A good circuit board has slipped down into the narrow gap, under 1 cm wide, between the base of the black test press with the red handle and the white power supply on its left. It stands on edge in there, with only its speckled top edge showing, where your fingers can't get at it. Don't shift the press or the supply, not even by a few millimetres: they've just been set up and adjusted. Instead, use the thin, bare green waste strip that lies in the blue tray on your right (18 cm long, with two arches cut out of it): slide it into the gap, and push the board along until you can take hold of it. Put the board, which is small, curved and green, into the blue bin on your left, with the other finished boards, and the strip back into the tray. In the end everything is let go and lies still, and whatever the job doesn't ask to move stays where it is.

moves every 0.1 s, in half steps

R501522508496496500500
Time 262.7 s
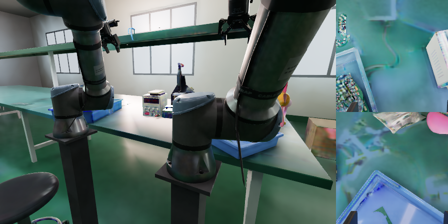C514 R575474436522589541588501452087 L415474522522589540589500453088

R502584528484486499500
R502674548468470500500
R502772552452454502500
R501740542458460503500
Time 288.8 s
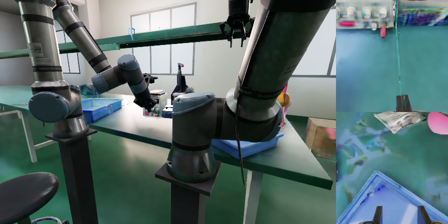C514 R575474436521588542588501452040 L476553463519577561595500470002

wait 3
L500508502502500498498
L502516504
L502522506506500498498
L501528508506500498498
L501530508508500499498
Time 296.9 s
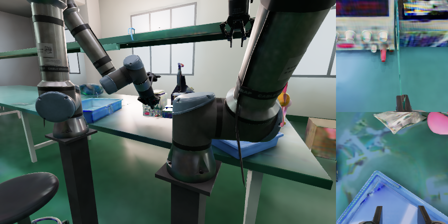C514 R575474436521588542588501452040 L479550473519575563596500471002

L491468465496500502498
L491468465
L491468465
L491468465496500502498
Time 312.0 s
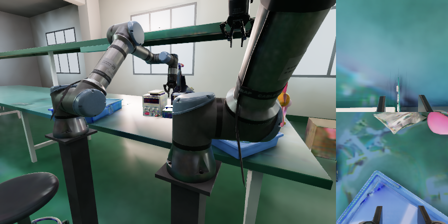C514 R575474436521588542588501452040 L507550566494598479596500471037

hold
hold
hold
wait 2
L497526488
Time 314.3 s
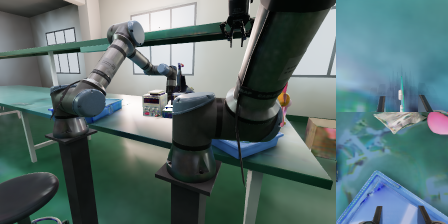C514 R575474436521588542588501452040 L504572553492596475596500471037

hold
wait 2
L500502500500500500464
L500502500500500500464
L500502500500500500464
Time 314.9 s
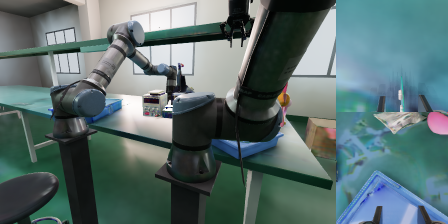C514 R575474436521588542588501452040 L504572553492596475596500471029

hold
L500502500500500500479
L500502500500500500494
hold
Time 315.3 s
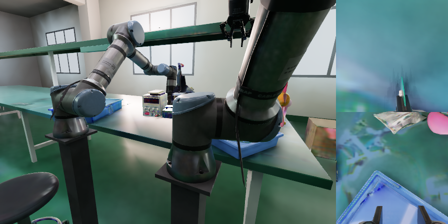C514 R575474436521588542588501452040 L504572553492596475596500471002

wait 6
L501496508
L505490516
L506486527
L510480533
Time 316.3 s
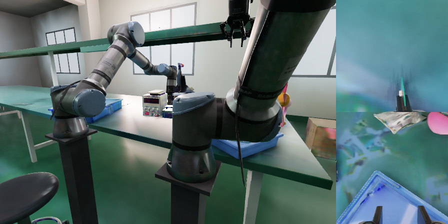C514 R575474436521588542588501452040 L504571555492596475596500471002

L509478535
L511476537
L511476537
L511476539
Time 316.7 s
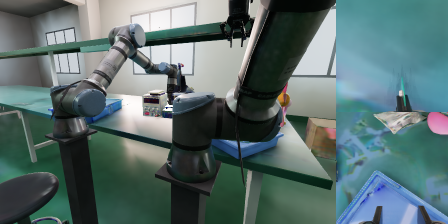C514 R575474436521588542588501452040 L505569559492596475596500471002

L511476539
L511476539
L511476537
L511476537
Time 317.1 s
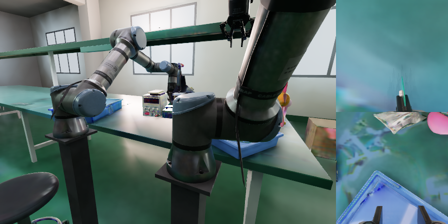C514 R575474436521588542588501452040 L507566564492596475596500471002

L511476537
L511476537
L508480529
L508482527
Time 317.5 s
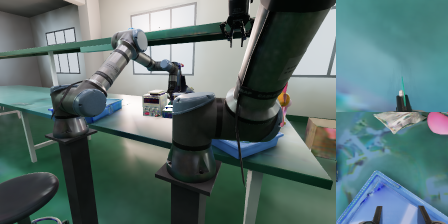C514 R575474436521588542588501452040 L508564568492596475596500471002

L506482525
L506484525
L506484525
L506484523
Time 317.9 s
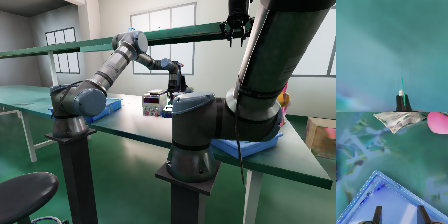C514 R575474436521588542588501452040 L509562571492596475596500471002

L507486521
L507486519
L505488516
L505488516
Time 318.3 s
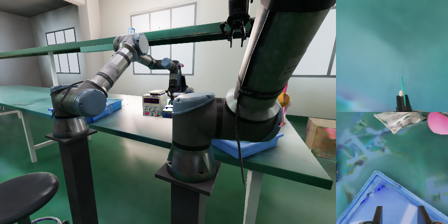C514 R575474436521588542588501452040 L509561573492596475596500471002

L503490514
L503490514
L503490512
L503492512
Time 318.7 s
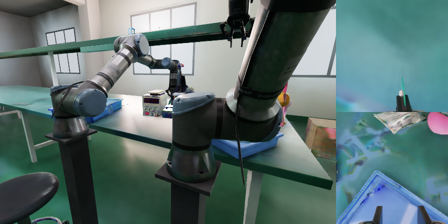C514 R575474436521588542588501452040 L510560575492596475596500471002

L503492510
L503494508
L503494508
L501494508
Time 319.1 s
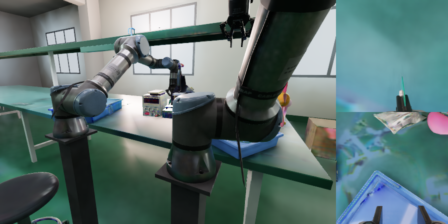C514 R575474436521588542588501452040 L510559576492596475596500471002

L501494508
L501492508
L501492508
L502492506
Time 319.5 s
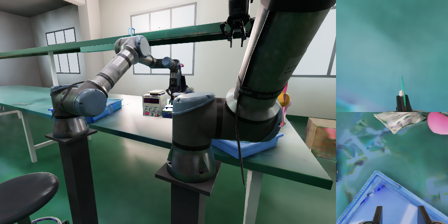C514 R575474436521588542588501452040 L510559577492596475596500471002

L502494506
L502494506
L503494508
L501494508
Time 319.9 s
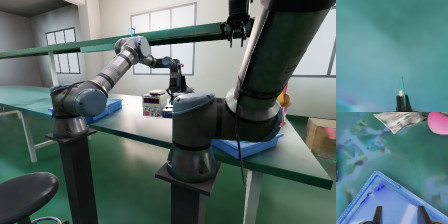C514 R575474436521588542588501452040 L511558577492596475596500471002

L502494506
L502496504
hold
hold
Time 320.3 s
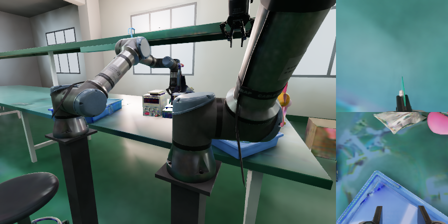C514 R575474436521588542588501452040 L511558578492596475596500471002

hold
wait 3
L481498507
L434492525504498504498
L358482550505494510498
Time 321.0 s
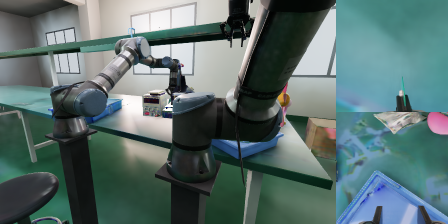C514 R575474436521588542588501452040 L510558578492596475596500471002

L268466573509492517498
L293468563509492517498
L222460566508490523498
L286470544507494517498
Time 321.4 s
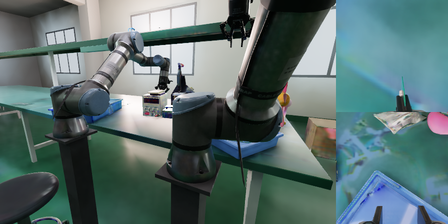C514 R575474436521588542588501452040 L482554587485596478596509475002

L210460539506490523498
L274468524505492518498
L195458508504490526499
L261466499503492520498
